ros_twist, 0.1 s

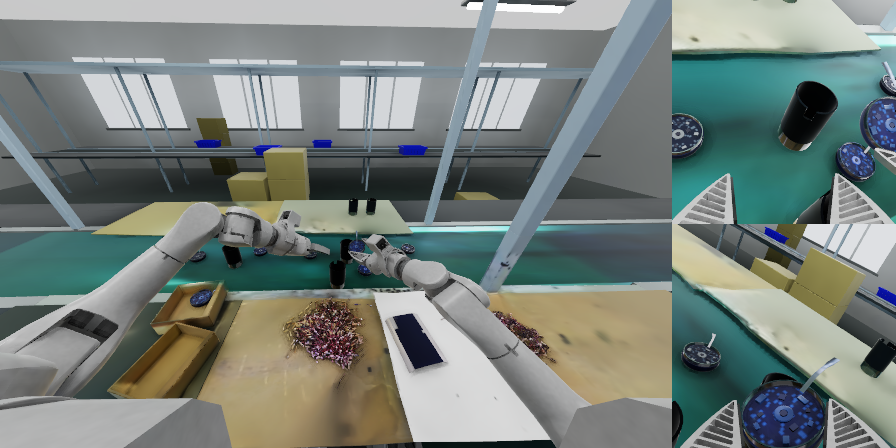R 469 -61 131, 84 42 -33, 53 -73 42, 62. L 447 93 128, 58 -46 -67, -38 -88 28, 71. Base. Camera -121 26 573, 87 0 -50, 0 -100 0

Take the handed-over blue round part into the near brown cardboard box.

right_twist: {linear: {x: 0.000, y: 0.000, z: 0.000}, angular: {x: 0.00, y: 0.00, z: 0.00}}
right_gripper: {position: 0.022}
left_twist: {linear: {x: 0.027, y: -0.212, z: 0.072}, angular: {x: 0.26, y: -0.09, z: -0.49}}
left_gripper: {position: 0.073}
cmd_vel: {linear: {x: 0.000, y: 0.000}, angular: {z: 0.00}}
